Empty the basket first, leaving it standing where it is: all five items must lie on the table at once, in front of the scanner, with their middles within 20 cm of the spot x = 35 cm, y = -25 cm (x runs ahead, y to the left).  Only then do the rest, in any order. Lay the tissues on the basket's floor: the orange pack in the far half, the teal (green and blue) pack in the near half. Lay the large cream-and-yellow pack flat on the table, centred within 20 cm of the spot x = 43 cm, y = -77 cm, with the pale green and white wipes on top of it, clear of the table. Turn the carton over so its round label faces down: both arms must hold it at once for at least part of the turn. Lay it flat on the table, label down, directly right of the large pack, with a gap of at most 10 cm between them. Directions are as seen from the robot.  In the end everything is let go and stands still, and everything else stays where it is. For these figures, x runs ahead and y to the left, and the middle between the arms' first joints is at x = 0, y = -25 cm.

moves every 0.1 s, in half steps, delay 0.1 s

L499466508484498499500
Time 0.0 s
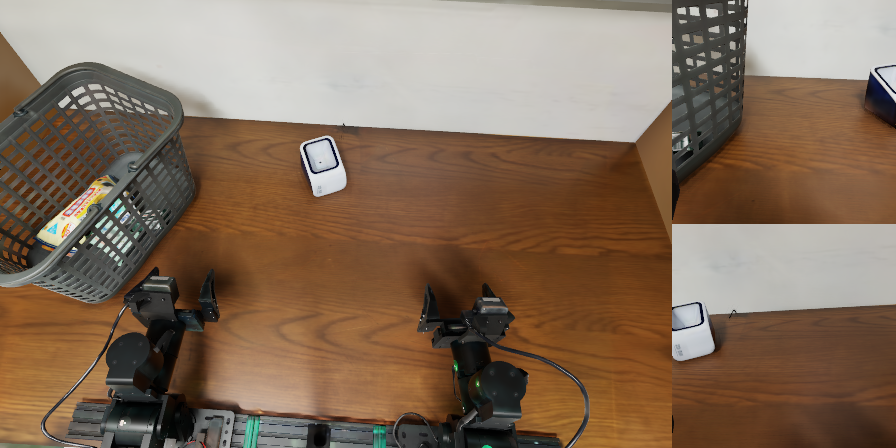C562 R552663310492509599599509507098 L431667314501510600600498500097

L498430518469496498500
L496386530463492496500
L495356540470490496500
L492360548470488496500
L491364554470488496500
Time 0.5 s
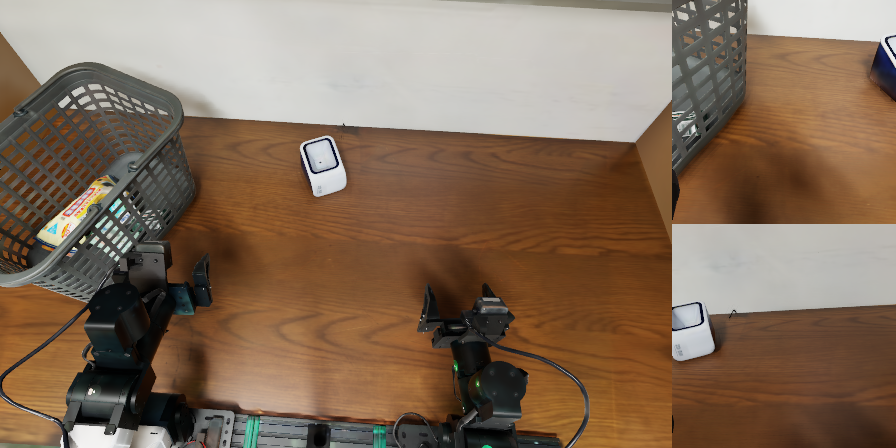C562 R552663310492509599599509507098 L431656317498539592600498503097

L488366561470486496493
L485368565472484497493
L476374572472482497486
L466380577473480497486
L453402577478478497488
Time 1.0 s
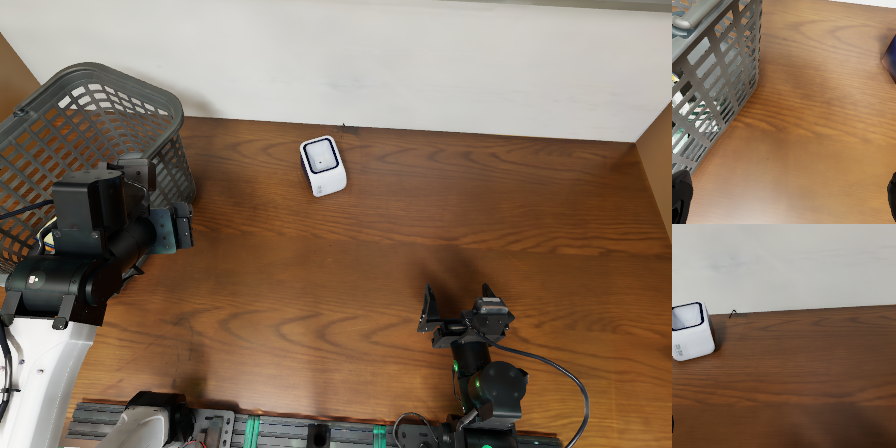C562 R552663310492509599599509507098 L429635329493568573599499510082

L444420572484478497495
L443434563488480498500
L436450561491480497500
L430466559492480497500
L424476557492480497500
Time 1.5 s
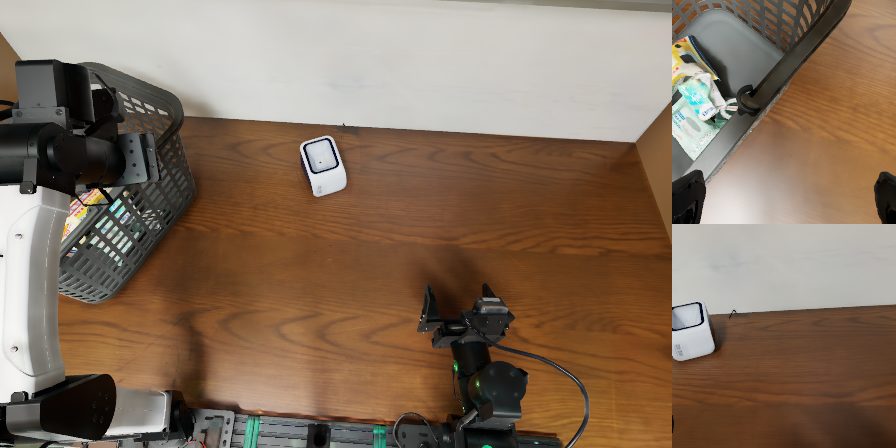C562 R552663310492509599599509507098 L418624342485581557597501524074

L451482541497488497500
L448492535501488496500
L439498530501486496500
L424504534501482496500
L446508529499488496500
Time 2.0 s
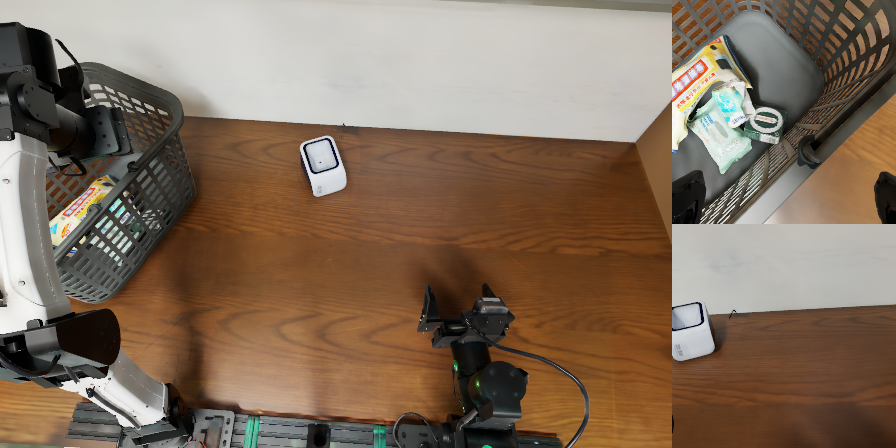C562 R552663310492509599599509507098 L405623349480584550593501536074

L449516525500490494500
L444518523502488494500
L428524527504484495500
L448516525506488496500
L450524523504488495500
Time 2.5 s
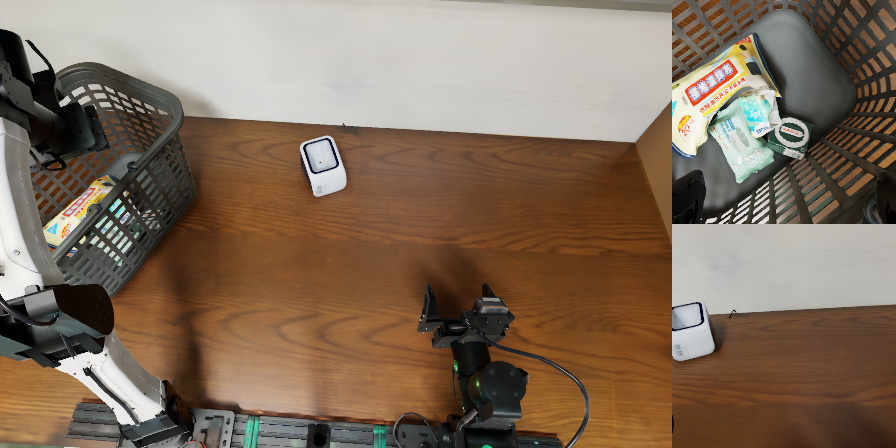C562 R552663310492509599599509507098 L392629352477586545589499546074

L449534521503488492500
L434552522499482491500
L451550515495486490500
L460562514493486489500
L462568513493486489500
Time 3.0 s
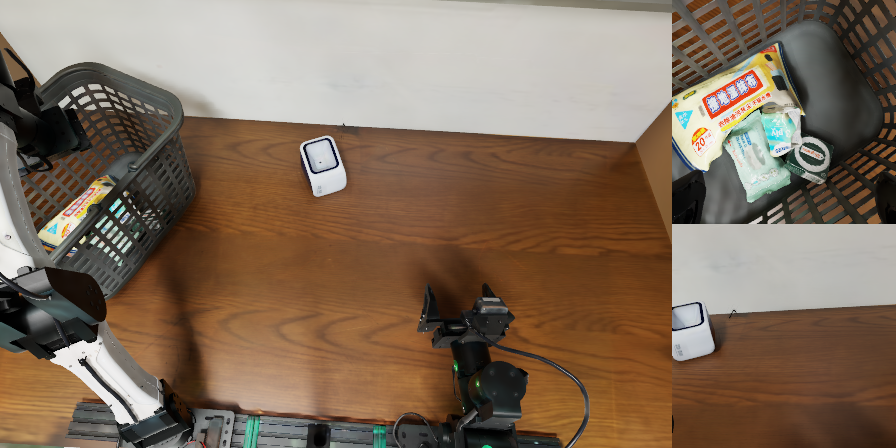C562 R552663310492509599599509507098 L382635354476587543585498553074

L458574511491484489500
L465564510491486491500
L479560508490488492500
L490552505491490495500
L493550502491492495500
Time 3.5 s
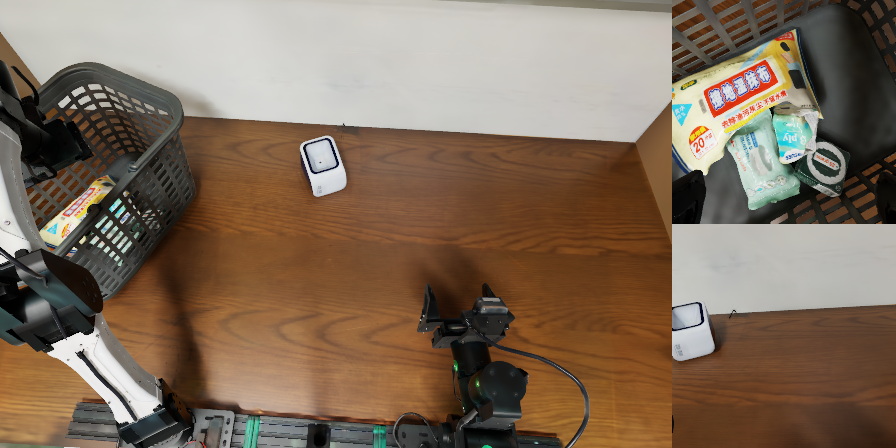C562 R552663310492509599599509507098 L376646355477591536580497560074

L493548502491492497500
L492542504492492499500
L492538504492494499500
L492536504492494499500
L492534506492494499500
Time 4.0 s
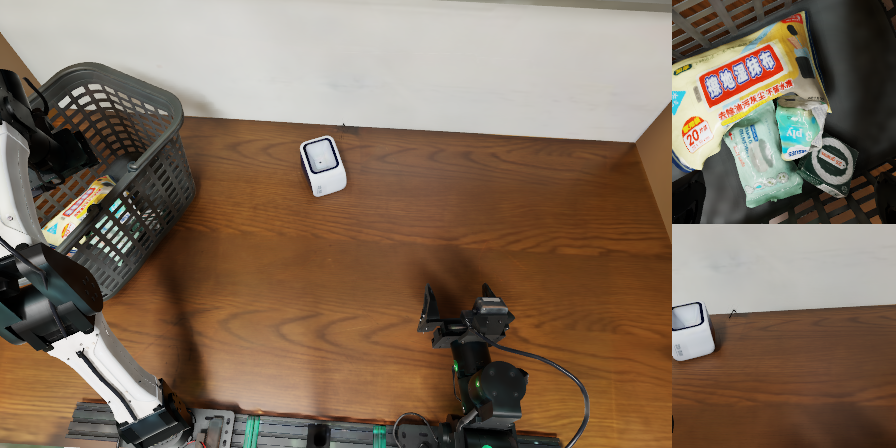C562 R552663310492509599599509507098 L376652355478593531578497562074

L492534504492494499500
L491534503494494500500
L493528502493496502500
L492520504495496503500
L492516504
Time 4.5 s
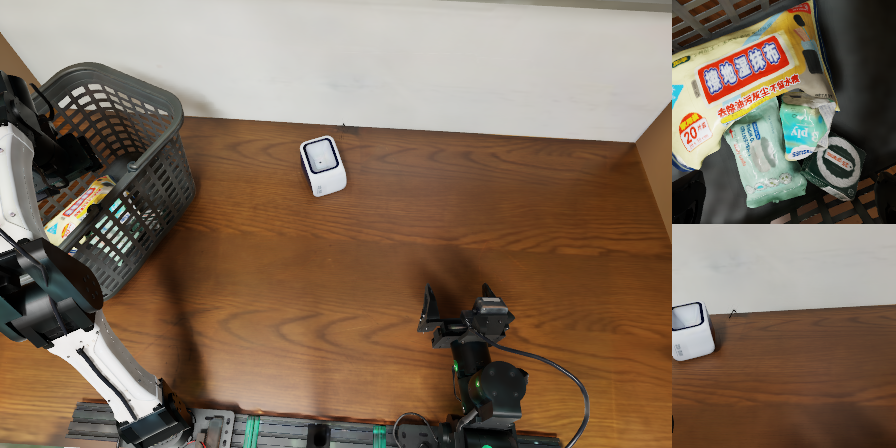C562 R552663310492509599599509507098 L376656354479594528577499564074

L494516504
L496516505
L496514507
L496512505
L499508504
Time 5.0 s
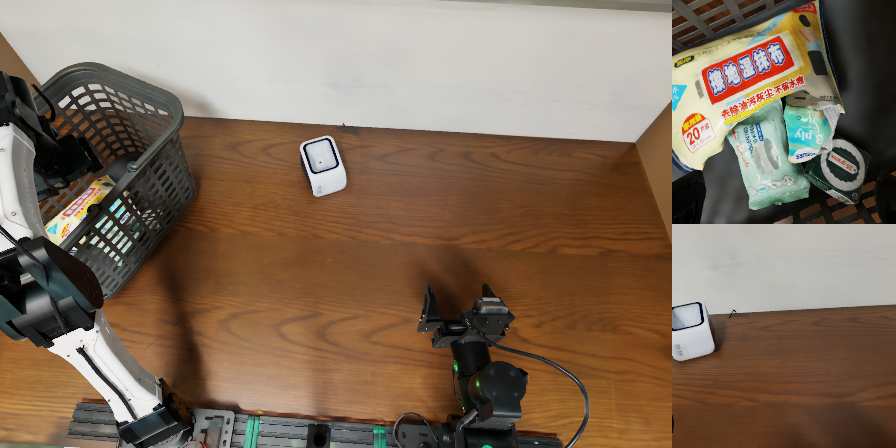C562 R552663310492509599599509507098 L375657354478594527576500565074

hold
hold
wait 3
L507528504500500494500
L515556507498498487500
L521562501495498484500
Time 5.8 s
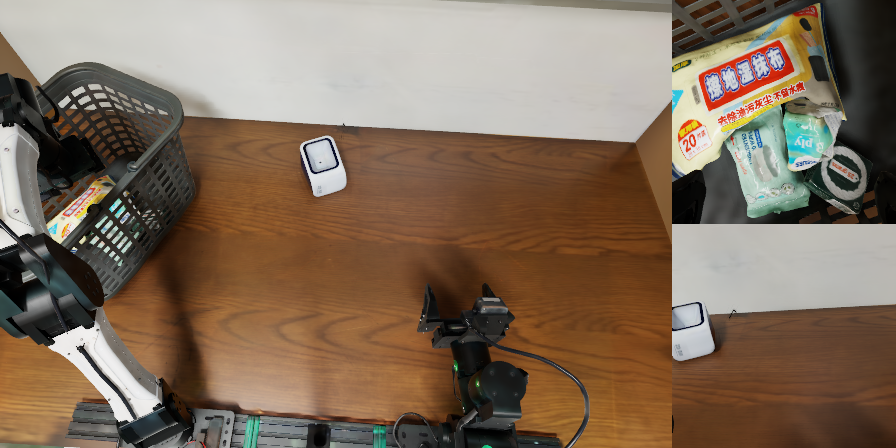C562 R552663310492509599599509507098 L375660356477594526576500565074

L526566504496498480500
L528574509499500477500
L527566507499500478500
L528568505498500480500
L523560508499500483500
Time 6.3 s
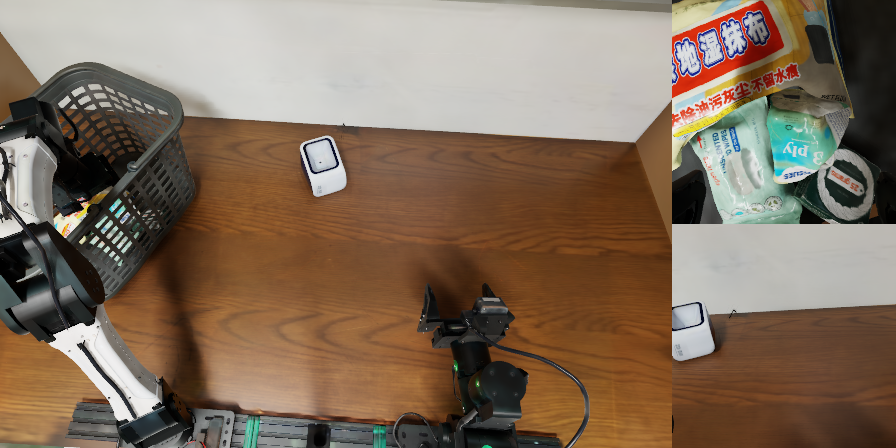C562 R552663310492509599599509507098 L377674356485596523575496567074

L521556507499500485500
L519548506498500487500
L515540505499500489500
L513532506501502490500
L511528504501502492500
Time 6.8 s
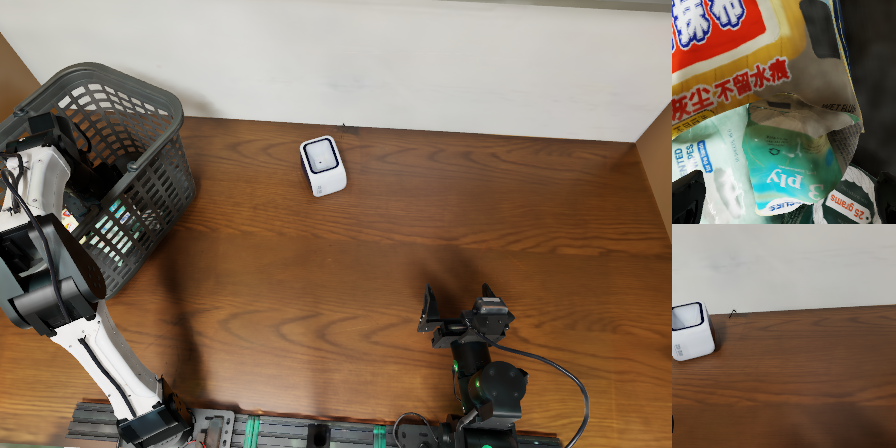C562 R552663310492509599599509507098 L379683358489597522574493567074

L512526502501502492500
L512524502501502492500
L512522502501502492500
L510520501500502494500
L510518501500500494500
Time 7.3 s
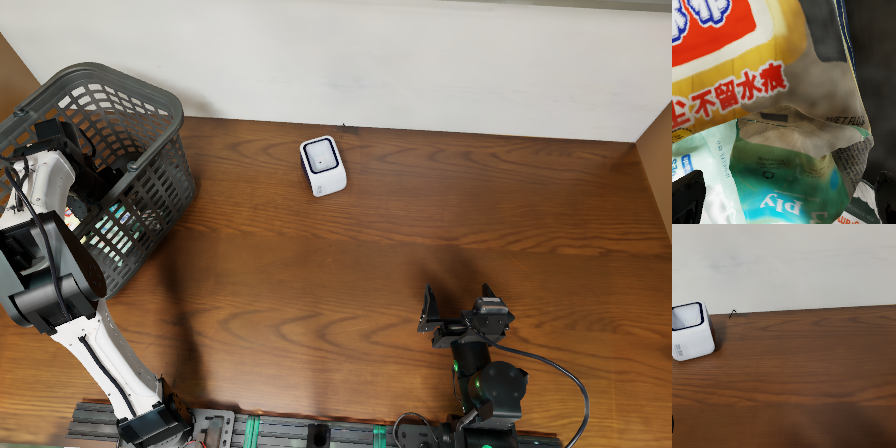C562 R552663310492509599599509507098 L379687358490597523574492567074

L510516501500500494500
L510514501500502494500
L510512501500502494500
L510510501500502494493
L511508499500502494493
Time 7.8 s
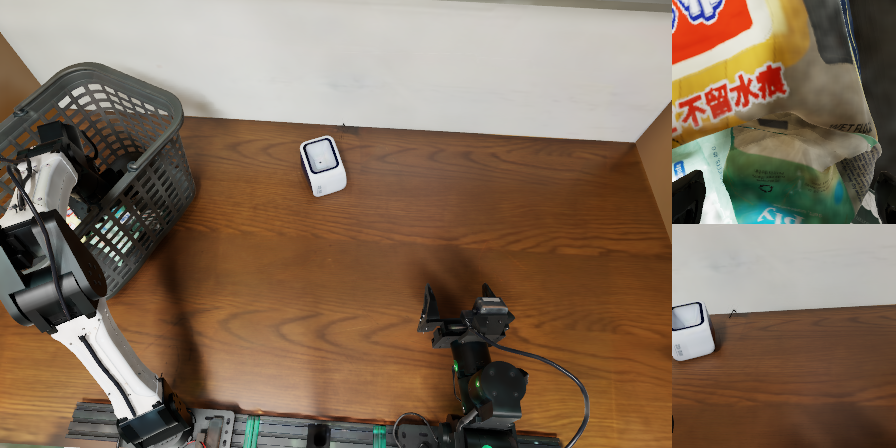C562 R552663310492509599599509507098 L379689358490597523574492567073

L511508499500502494486
L510506501500502494486
L508504501499502496486
L506504500499502496486
L502500501501500498486
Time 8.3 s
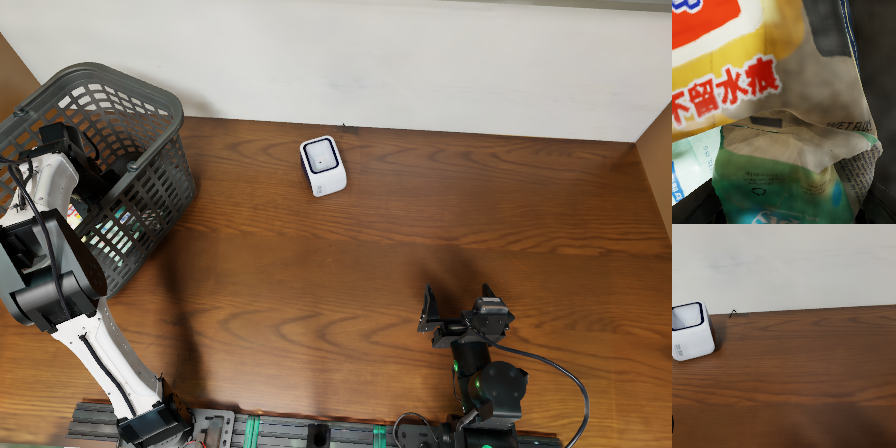C562 R552663310492509599599509507098 L380690358492597523574490567051

L502500501501500498486
L502500501501500498486
L502500501501500498493
L500500500500500500493
L500500500500500500493
